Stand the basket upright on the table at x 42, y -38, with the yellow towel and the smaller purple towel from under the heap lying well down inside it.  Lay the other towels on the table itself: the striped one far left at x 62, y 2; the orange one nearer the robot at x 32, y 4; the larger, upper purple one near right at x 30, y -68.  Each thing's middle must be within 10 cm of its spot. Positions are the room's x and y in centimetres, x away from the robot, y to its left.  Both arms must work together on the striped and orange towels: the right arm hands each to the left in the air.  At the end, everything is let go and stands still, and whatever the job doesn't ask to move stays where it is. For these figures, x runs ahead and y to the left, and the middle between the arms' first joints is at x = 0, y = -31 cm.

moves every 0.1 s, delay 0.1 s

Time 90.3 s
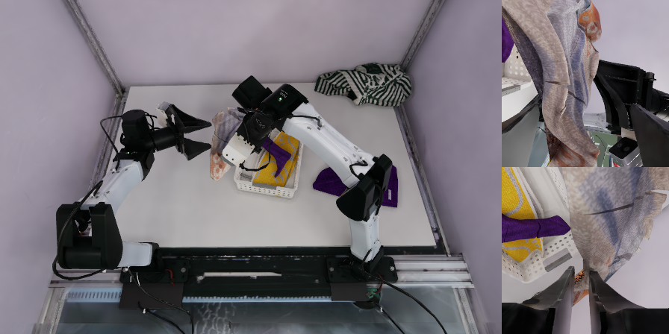C561 R494675374461589522420455541009 L467673375585515550512401511085

R493499499500496501492 L519496521503496500500
R494499499 L516492520505496500500
R497500498 L512489518505496500500
R498500498 L510488516506496499500
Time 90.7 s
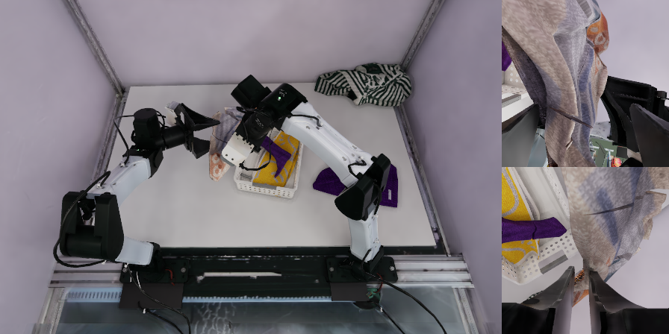C561 R493675375460589522420455539009 L472677378585518550513402514085

R498501498 L511486516506497499500
R497500497 L511485516507497499500
R496500497 L512484516508497499500
R495500496 L512483516508497499500
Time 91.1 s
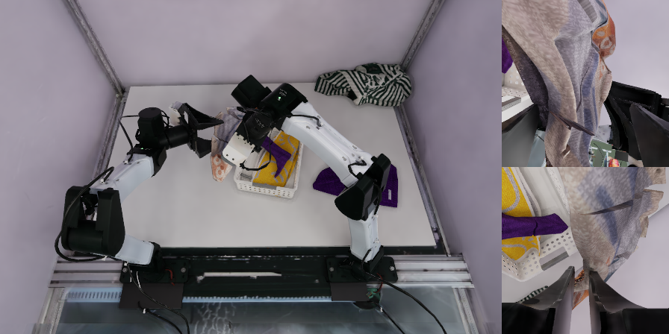C561 R494675375462590523419456539009 L474678379585519550513402516085

R494500496498498502492 L510482515509497499500
R493500496498498502492 L508480514509497499500
R492500495498498502492 L506479513510497499500
R492500495498498502492 L505479513510497499500
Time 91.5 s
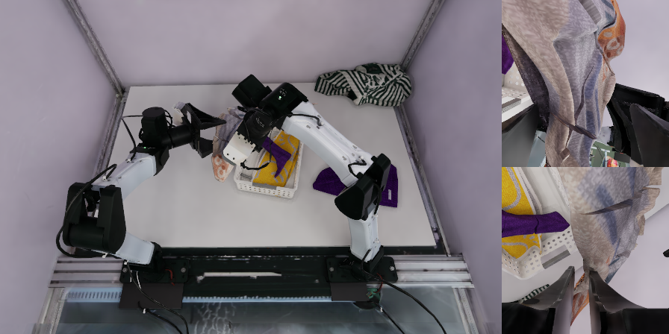C561 R494675376463590523419456539009 L475679380585519549513402517085

R493500494498498502492 L505479512510497499500
R493501494498498502492 L505479512510497499500
R493501494498498502492 L505480511510497499500
R493502493498497502492 L505481510509498499500
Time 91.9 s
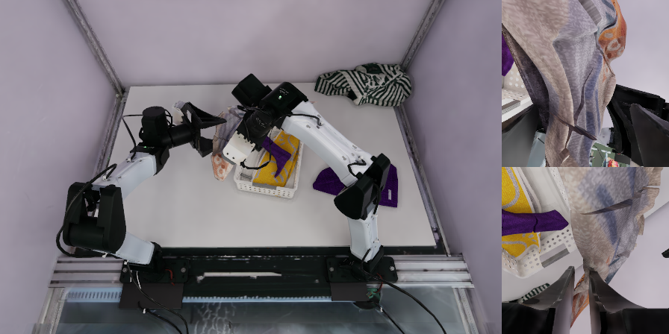C561 R495674376463590524419456539009 L475679381584519550513402516085

R493502493498497502492 L505481510509498499500
R492502493498497502492 L504480510509498499500
R492502493497497503492 L504480510509498499500
R492502493497497503492 L504480509509498499500
R492502493497497503492 L500484506509498499500
R492502493497497503492 L496488504509498499500
R492502493497497502492 L493490502509498499500
R492502493499497506492 L493493502509498498500
R492502493500497509492 L494495501509498499500
R492502493502497511492 L498495502508498499500
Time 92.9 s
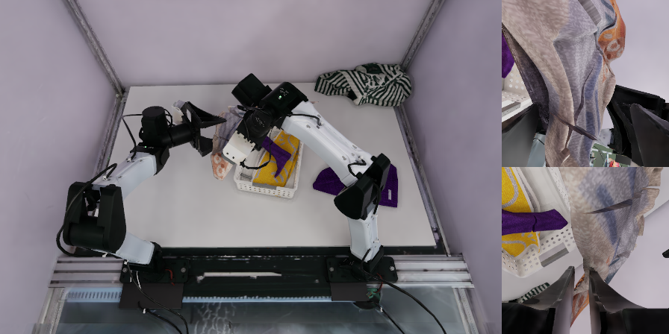C561 R494676376462589524419455539009 L474679381584519551513402515086

R492497493503497513492 L503491503508499499500
R493492494504497515492 L505487506508499499500
R492492494503497515492 L506487508508499499500
R491492494503497516492 L506488507507499499500
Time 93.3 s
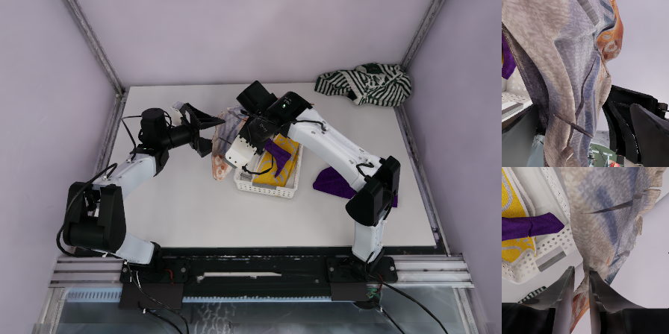C561 R495677376456585528423448537009 L474680381584518551513402515086

R490491494504497517492 L506487507507499499500
R489490494503497515492 L505486506507499499500
R489487494502497513492 L505485506508499499500
R488486495500497511492 L505485506508499499500
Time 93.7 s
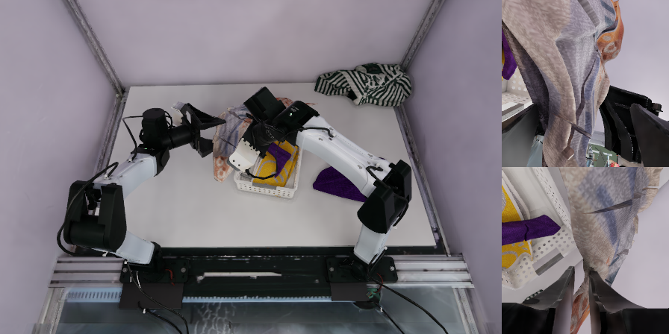C561 R495678376452582531426443535009 L475680381584519552513402515086

R489488494500497510492 L504485505507499499500
R489489493499497510492 L505486505507500499500
R490489493499497510492 L505486504507500499500
R496492494499498507492 L504487504506500499500
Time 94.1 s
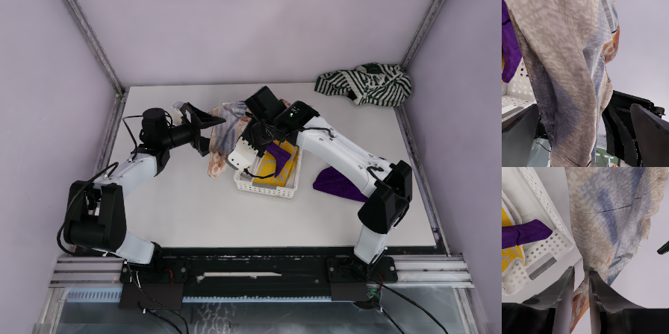C561 R490677373443578525428438532009 L476678382583516553512401511086

R509493504502504501492 L501493503503499499500
R514494510504506499492 L499499502
R514496512504507497492
R513500512503507497492 L499503500
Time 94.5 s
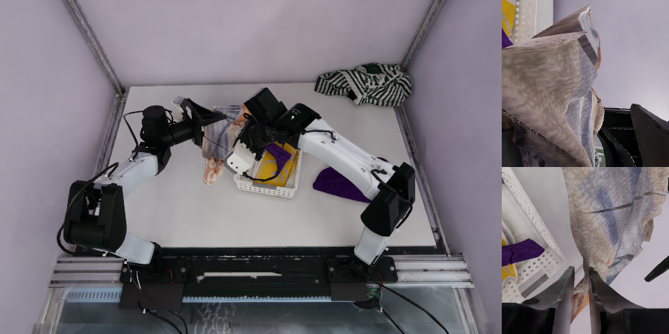C561 R488675371439576523430435530009 L476676383583513554511401507086

R510502510503506497492 L499503499
R509502508502505497492 L499504499
R506501506501504498492 L499504499
R503499503 L499503499
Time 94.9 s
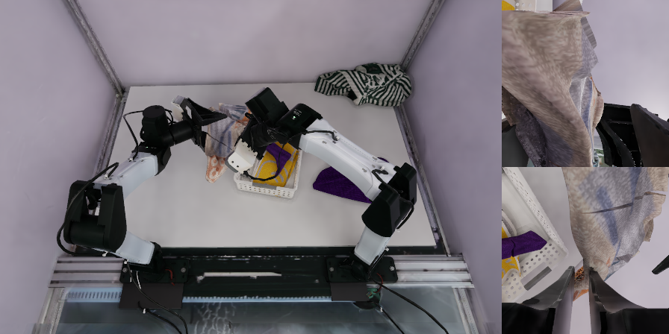C561 R491675373442577528430436532009 L476676383583513554511401507086

L499504499
L500503499
L500503499
R499499499 L500503499
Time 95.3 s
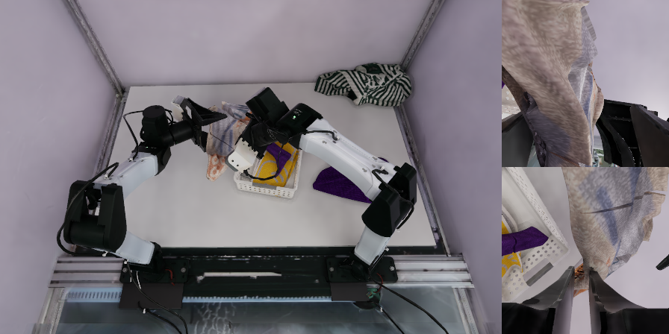C561 R491675374443577529430436533009 L476676383583513554511401507086

R498499499 L500503499
L500503499
R499499499 L500502499
hold
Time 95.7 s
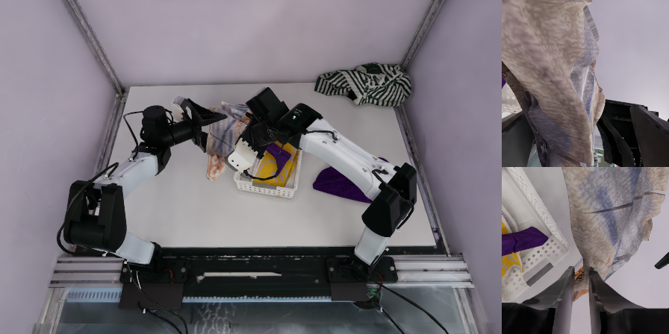C561 R491675374443577529430436533009 L476676383583514554511401508086

hold
hold
hold
hold
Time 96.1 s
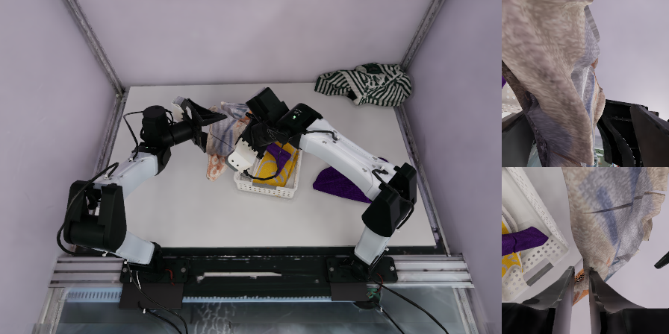C561 R491675374443577529430436533009 L476676383583514554511401508086

hold
hold
hold
hold
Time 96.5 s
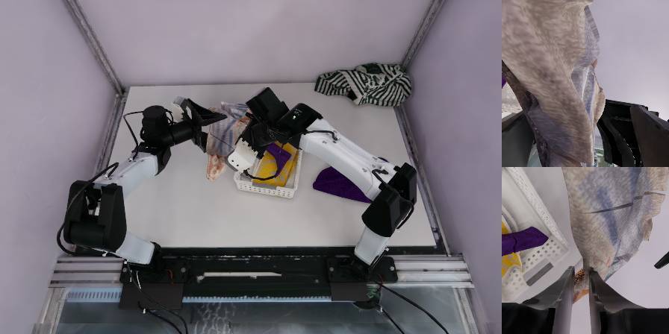C561 R491675374443577529430436533009 L476676383583514554511401508086

hold
hold
hold
hold
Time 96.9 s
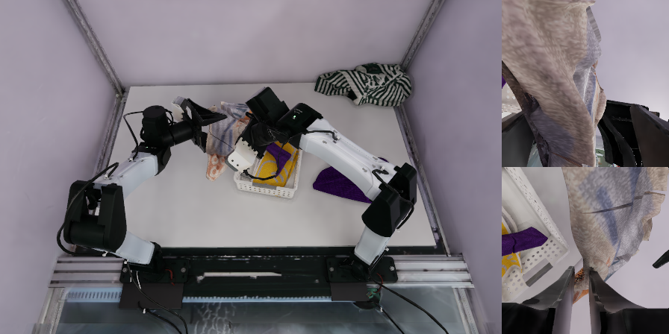C561 R491675374443577529430436533009 L476676383583514554511401508086

hold
hold
hold
hold
L500501499500501500460
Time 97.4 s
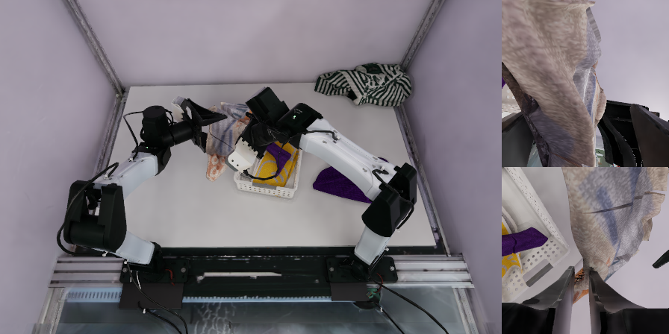C561 R491675374443577529430436533009 L476676383583514554511401508086

L500500500500501500460
L500500500500501500460
L501498499501501500460
L501496499502501500460
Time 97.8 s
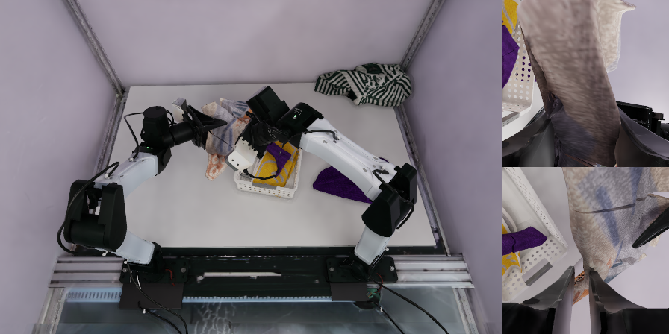C561 R491674374443577529431436533009 L476677383583515553512401510036

R500502500 L501496499502501500472
R498500502 L499498501501499500492
R498500502 L499500501500499501493
R497500502 L499500501500499501493
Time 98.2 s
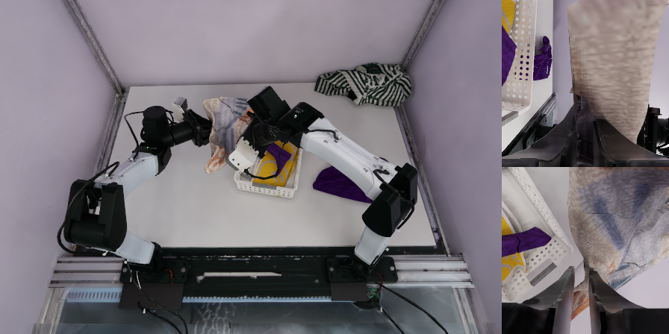C561 R492675374443577528431437535009 L476676383584514552511401508008

R498500502
R498500502
R498500502
R498500502
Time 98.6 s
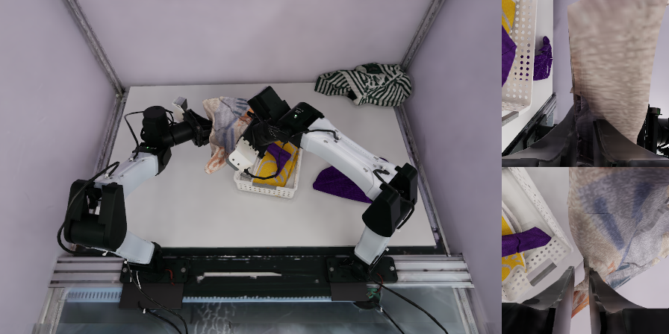C561 R492675374443577528431437535009 L476676383584514552511401508008

R498500502
R498500502
R498500502
R498500502
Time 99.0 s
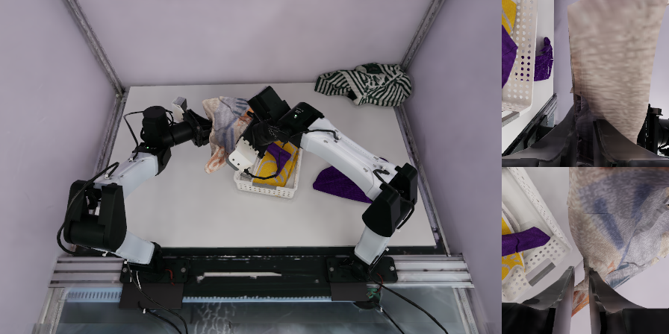C561 R492675374443577528431436534009 L476676383584514553512401508008

R499500502
R499500501
hold
hold
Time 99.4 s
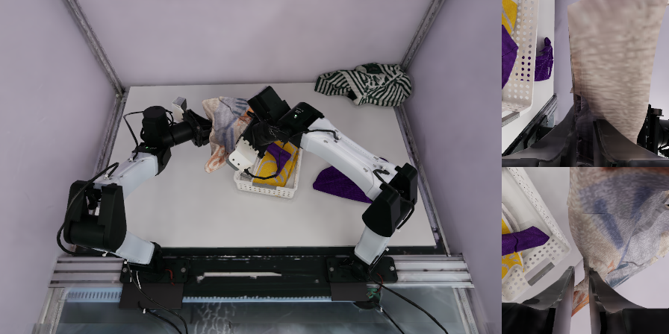C561 R492675374443577529431436533009 L476676383583514553512401508008

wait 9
R499501500500500500540
R499501500500499500540
R499502499499499500540
R505508496496501498510 L501496501
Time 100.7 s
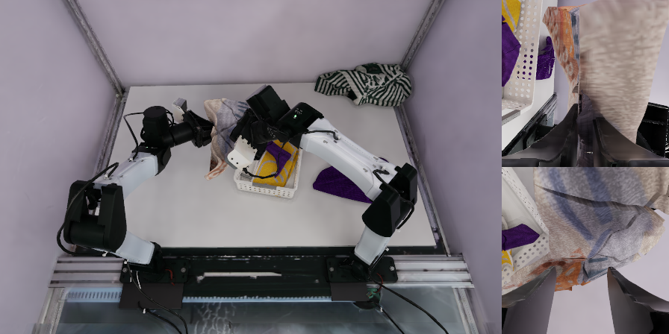C561 R490672376441574532432433529049 L476678382583517553513401512008

R507510494494502497506 L501494502504500499493
R507510494494502497500 L501494502504500499493
R507510494495501497500 L500494502504500499493
R506509495495501498500 L500495502503500499493
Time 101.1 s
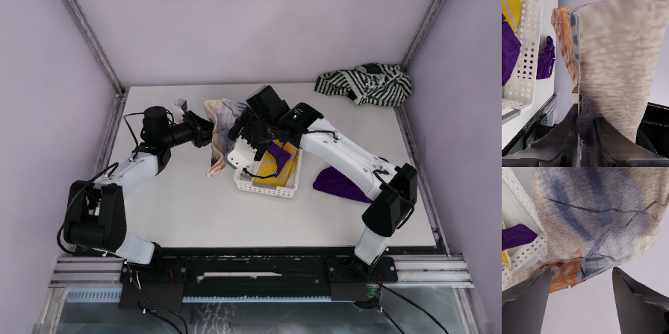C561 R491673375442575531431434529055 L476677383583516553513401510008

R504506497496501499500 L500496501
R503505498497501499500 L500497501
R512500495
R521495491
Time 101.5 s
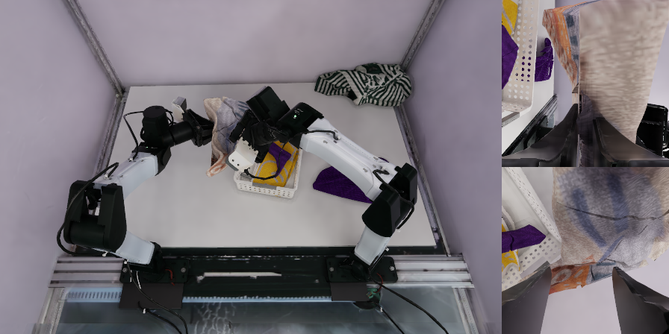C561 R492674374443577529430436531055 L476676383583514553512401508008

R534491490500502501500 L492501498499498499493
R544481489502504503500 L483502496499496499493
R542474493504504504500 L480502494499496500493
R540476500506507505500 L467505490499494500493
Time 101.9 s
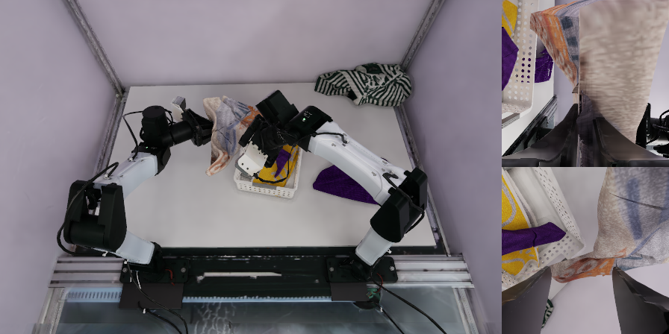C561 R503675371446579529431438537055 L474677384582514555512401508008

R538486506506510504500 L460504485499493500493
R539495510505513504500 L456506482499493500493
R540492516507515505500 L455508481499493500493
R540486520509517506500 L456510480498493500493
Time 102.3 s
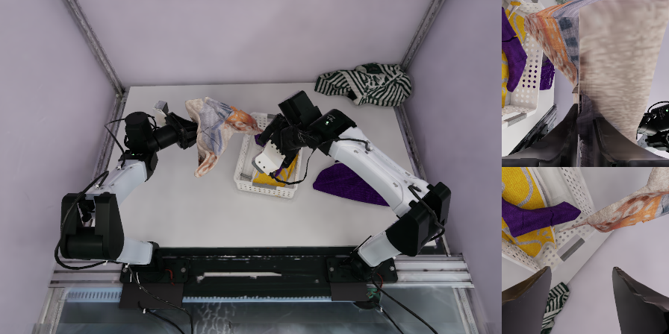C561 R513676371448579533434438543055 L462676382577513562510401508008

R541484522511518506500 L456514479497493500493
R529483518510513505500 L470512481497496500493
R529485519510514504500 L471514481497497500493
R531486520510514504500 L470517480497497500493
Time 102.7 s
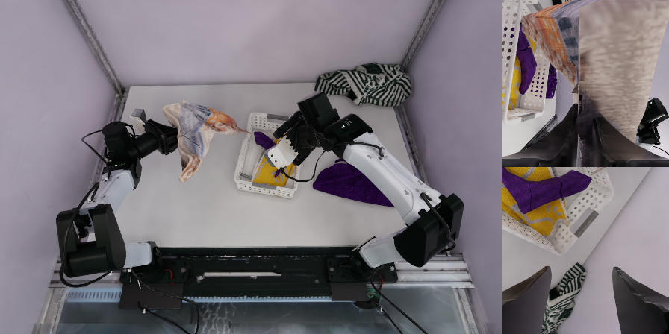C561 R525676376452576544444435551055 L448677380570512570509401507008

R539488522510517504500 L461521479496494500493
R532486518509514504500 L470518482496495500493
R530485520510514504500 L474519481496496500493
R528486522510515504500 L475522480495496500493
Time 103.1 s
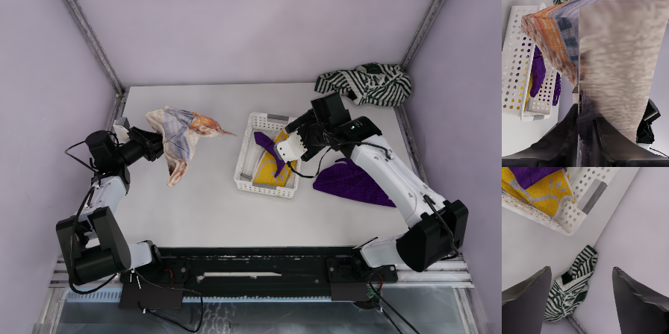C561 R534678379457574551452433557055 L437680377564512575509401508008

R534490525510517504500 L466528478494494500493
R529488521510514503500 L474524481494495500493
R529489524510514503500 L477526481493496501493
R528489526511514503500 L479530480491496501493
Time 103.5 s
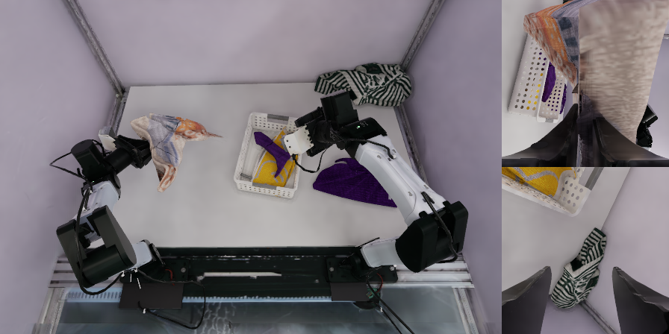C561 R543680384464573559462431562055 L426684375557515581511401511008

R532491530512515503500 L472535478490494501493
R526491526510513502500 L479530481491495500493
R525495530510511502500 L482534481490496499493
R524499535510509501500 L483537481489496499493
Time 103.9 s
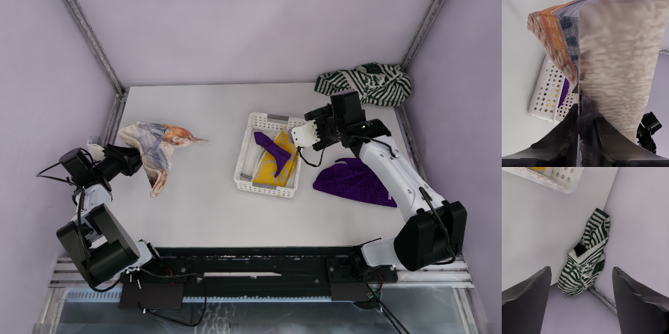C561 R551680390470569566470428562055 L416690372549521585514402517008

R529505541511509501500 L477542480488493499493
R524503534510507501500 L484535483490495498493
R520501536511506501500 L484535483491495499493
R516499539512505501500 L483538483490494499493
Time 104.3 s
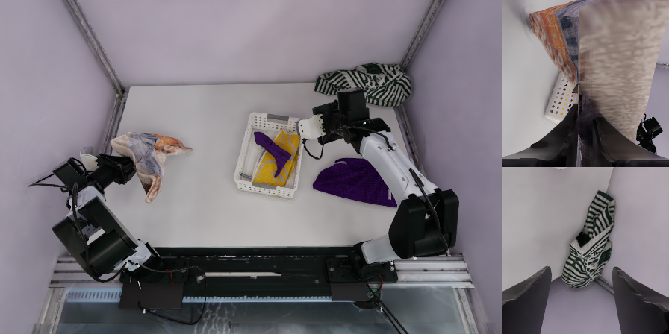C561 R558685397475567569476426563055 L408697369542527586514404523008

R518502546512506500500 L476543481489491500493
R515501538511505500500 L483537483490493499493
R517499538511506500500 L488538483490493499493
R517495541513506500500 L490539484490494499493
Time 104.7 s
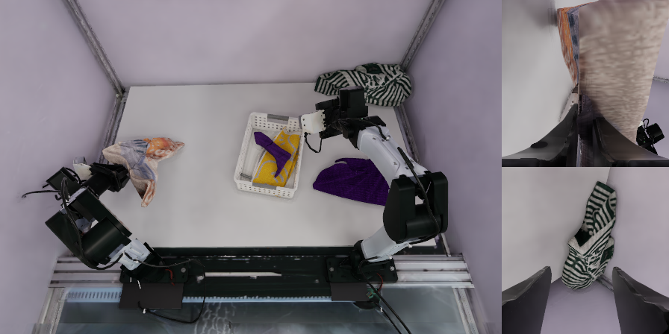C561 R563691406478566572480425562055 L400705367534533588515406529008

R521498547514507500500 L487544483489492499493
R519495540512507500500 L490537486491494499493
R520490542514507500500 L496535488492496500493
R519482545516508500500 L501534490492498501493
